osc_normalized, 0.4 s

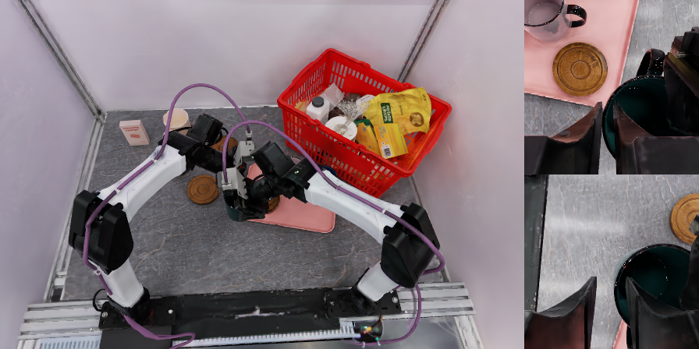R 214 22 186, -10 76 -64, 99 10 -3, 30. L 301 10 181, -6 -77 -64, -99 -3 13, 10. Camera -138 -13 967, 51 -3 -86, -5 -100 1

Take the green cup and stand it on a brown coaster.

[0.007, -0.147, 0.161, 0.007, -0.008, -0.007, 0.28, 0.068, 0.117, -0.044, 0.009, -0.005, 0.056, 1.00]
